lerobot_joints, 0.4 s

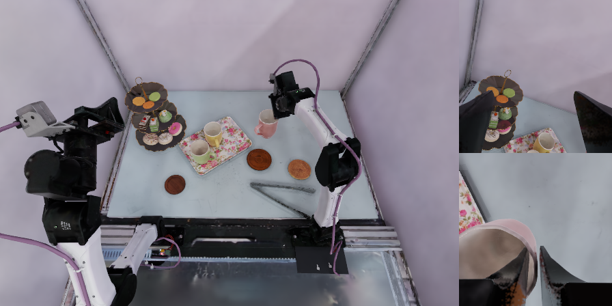R joints 19 111 105 -48 3 3, 462 -167 179, 58 12 -81, 23 -97 2, 8. L joints 1 43 92 -36 -9 -19, 183 330 547, 96 17 23, 8 -93 37, 83. Camera -176 9 951, 51 2 -86, 1 -100 -2
{"right_j1.pos": 18.5, "right_j2.pos": 111.0, "right_j3.pos": 104.5, "right_j4.pos": -47.6, "right_j5.pos": 3.5, "right_j6.pos": 3.0, "right_grip.pos": 9, "left_j1.pos": 0.6, "left_j2.pos": 42.7, "left_j3.pos": 91.8, "left_j4.pos": -36.2, "left_j5.pos": -9.3, "left_j6.pos": -18.8, "left_grip.pos": 100}

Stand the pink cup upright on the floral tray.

{"right_j1.pos": 25.1, "right_j2.pos": 115.6, "right_j3.pos": 112.9, "right_j4.pos": -47.1, "right_j5.pos": 2.5, "right_j6.pos": 2.6, "right_grip.pos": 0, "left_j1.pos": 0.6, "left_j2.pos": 42.7, "left_j3.pos": 91.8, "left_j4.pos": -36.2, "left_j5.pos": -9.3, "left_j6.pos": -18.8, "left_grip.pos": 100}
